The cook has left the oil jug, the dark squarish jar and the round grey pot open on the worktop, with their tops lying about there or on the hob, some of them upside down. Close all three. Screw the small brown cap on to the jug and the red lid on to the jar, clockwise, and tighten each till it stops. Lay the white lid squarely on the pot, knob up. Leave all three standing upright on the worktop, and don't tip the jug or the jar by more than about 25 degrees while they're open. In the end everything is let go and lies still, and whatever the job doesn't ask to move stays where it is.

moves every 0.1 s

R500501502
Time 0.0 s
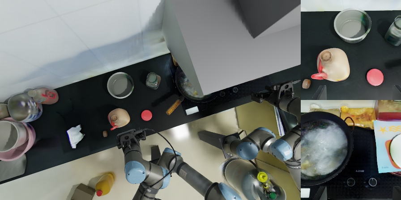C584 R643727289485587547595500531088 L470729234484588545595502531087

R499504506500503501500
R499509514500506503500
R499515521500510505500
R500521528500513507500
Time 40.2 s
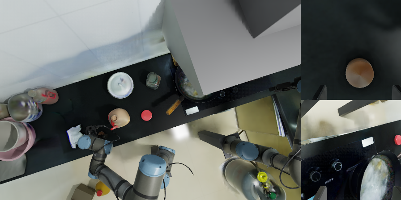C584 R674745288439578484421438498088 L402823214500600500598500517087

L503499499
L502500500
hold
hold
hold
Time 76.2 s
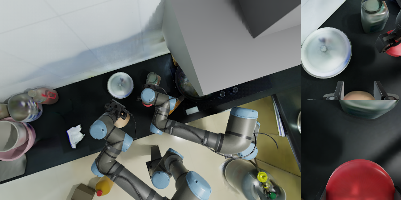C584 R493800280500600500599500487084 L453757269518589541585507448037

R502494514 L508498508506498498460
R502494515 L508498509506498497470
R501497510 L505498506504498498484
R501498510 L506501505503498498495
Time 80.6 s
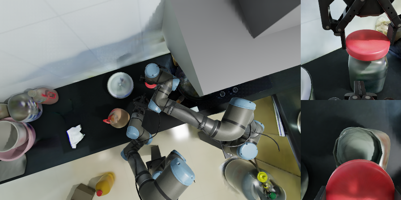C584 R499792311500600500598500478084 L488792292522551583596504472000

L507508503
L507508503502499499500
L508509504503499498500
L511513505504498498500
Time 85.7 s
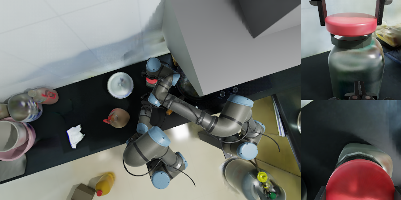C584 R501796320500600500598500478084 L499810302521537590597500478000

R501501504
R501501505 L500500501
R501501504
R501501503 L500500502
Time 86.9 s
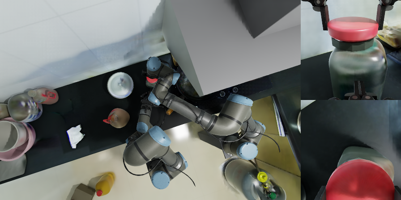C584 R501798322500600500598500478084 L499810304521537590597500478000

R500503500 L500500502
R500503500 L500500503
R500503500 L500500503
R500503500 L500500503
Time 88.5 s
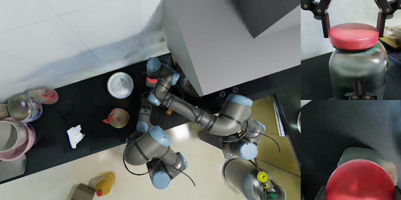C584 R501801322500600500598500478084 L499810305521537590597500478000

R500503500
R500503500
R501503500
R501503500
R501503500
R501503499
R501503499
R501503499
R501503499
R501503499
R501503499
R501503499
R501503499
R501503499
R501503499
R501500499
R501497499
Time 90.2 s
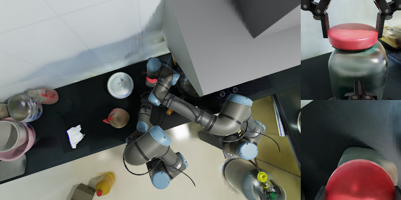C584 R501801322499600500598501478084 L499810305521537590597500478000

R501498499499520499490
R500498500500540499490
R500499500500555500490
R500499500500555500490
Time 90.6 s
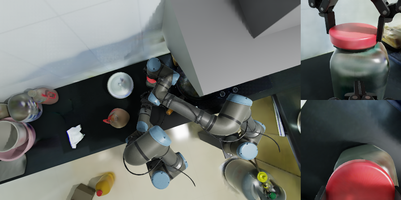C584 R501801322500600500577500436084 L499810305521537590597500478000

R499499499500535501490
R499500500500516500490
R499501500
hold
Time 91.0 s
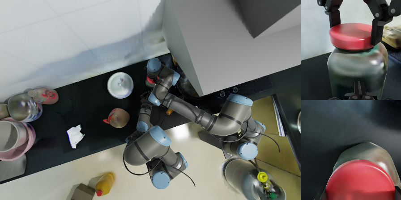C584 R501801322500600500561500420084 L499810305521537590597500478000

R499502499
R499503499
R499503499
R500503499
R500503499
R500503499
R500503499
R500503499
R500503499
R501503499
R501503499
R501503499
R501502499
R501502499
R501503499
R501503499
R501500499
R501497499
R501498499500520499490
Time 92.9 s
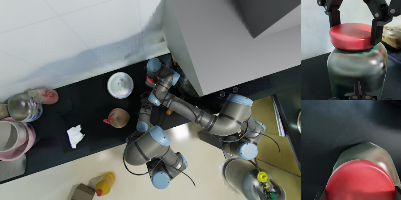C584 R501801322500600500559500419084 L499810305521537590597500478000

R499498499500540500490
R499499499500555500490
R499498499500555500490
R499498500500535500490
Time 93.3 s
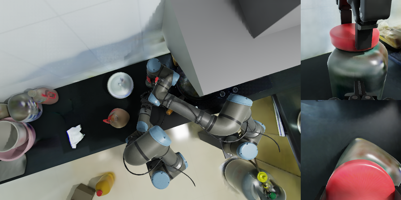C584 R501801322501600500502500400084 L499810305521537590597500478000

R499499500500516500490
R499501500
hold
R499501500
R499502500
hold
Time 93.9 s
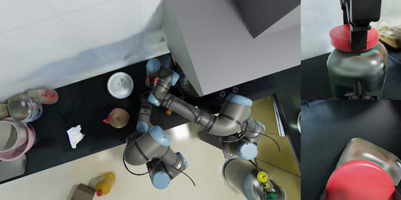C584 R501802322500600499495500400084 L499810305521537590597500478000

hold
hold
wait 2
R500500500500504500490
R500501500500508500490
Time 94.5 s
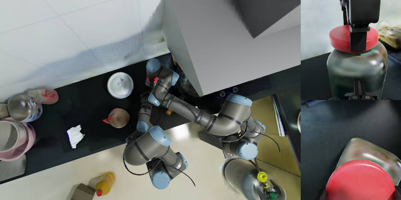C584 R501802322500600499492499400084 L499810305521537590597500478000

R500502500501509500490
R500503500501510500490
R500503499500511500490
R500501499500509500490
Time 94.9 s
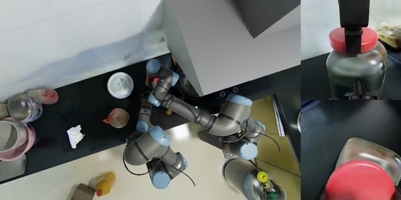C584 R501803322500600500480500402084 L499810305521537590597500478000

R501501499500504500490
hold
hold
hold
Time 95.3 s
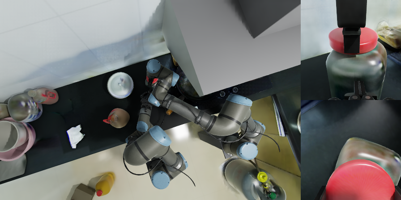C584 R501803322500600500478500403084 L499810305521537590597500478000

hold
R501500499499505499490 L499500501
R501500499499510499490 L499500502
R501499500500512500490 L499500503
R501499500500512500490 L499500503
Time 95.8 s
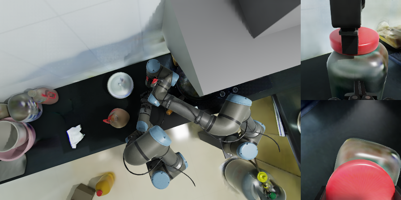C584 R501803322500600500467500406084 L499810306521537590597500478000

R501500500500512500490 L499500503
R500500500500513500490 L499500502
R500500500500509500490 L499500502
R500500500500509500490 L499500502
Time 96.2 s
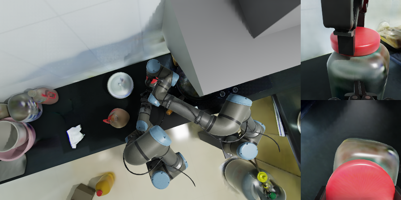C584 R501803322500600500454500411084 L498810306521537590597500478000

R501500500500509499490 L498500502
R500500500500512500490 L499501502
R500500500500510500490 L499500502
R500500499500510500490 L499500502
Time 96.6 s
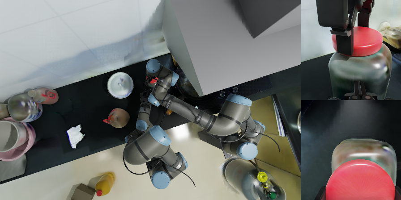C584 R501803323500600500443500418084 L498810307521537590598500478000

R501500499500510500490 L499500503
R501500499500512500490 L499499503
R500500499500510500490 L499500503
R500499498499513500490
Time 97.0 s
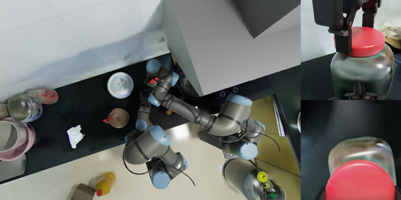C584 R501803323500600500433500426084 L497810308521537590598500478000

R500500498499516500490
R500500498499520500490
R499500498500521500490
R499500498500521500490
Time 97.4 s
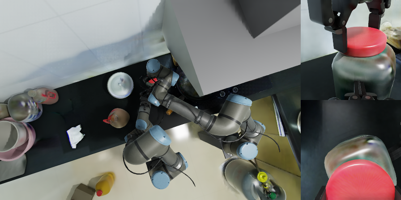C584 R502803323500600500417500445084 L497810308520537590598500478000

R498500498500521500490
R498499498500513500490
R498499498500505500490
R498499498
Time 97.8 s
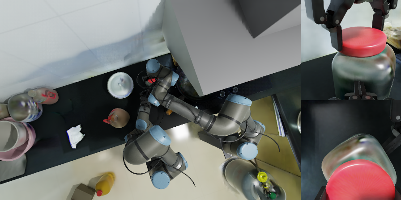C584 R502803323500600500409500458084 L497810308520537590598500478000

R498500498
R498500498
R498499498
R499499498
R499500498
R499500498
R499500498
R499499498
R499499498
R499499498
R499500498499506500490
R499500498499512500490
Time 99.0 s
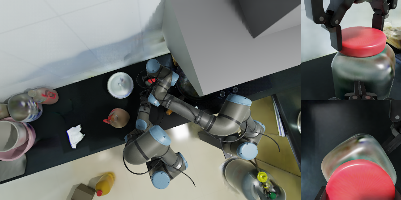C584 R501803323500600500408500461084 L497810308520537590598500478000

R499500498499517500490
R499500498500517500490
R499500498500517500490
R499500498500516500490
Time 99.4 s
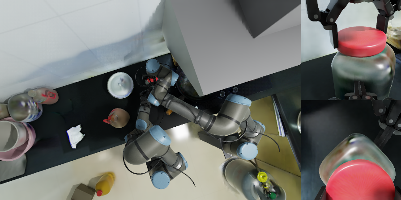C584 R502803323500600500402500479084 L497810308520538590598500478000

R499500497500510500490
R498500497499504500490
R498500497
R498500497
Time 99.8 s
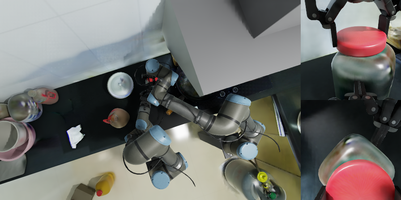C584 R502803323501600500401501487084 L497810308520538590598500478000

R498500497
R498500498
R498500498
R498500498
R499500497
R499500497
R499500497
R499500497
R499500497
R499500498500507501490
